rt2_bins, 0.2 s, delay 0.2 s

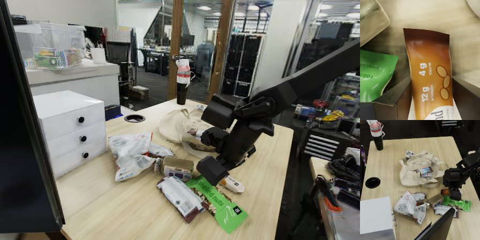R 406 8 16, 26 -16 -95, -33 -94 6, 36. Camera 348 433 343, 38 -84 -39, -89 -45 10

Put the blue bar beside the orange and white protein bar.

0 128 126 130 127 127 127 122
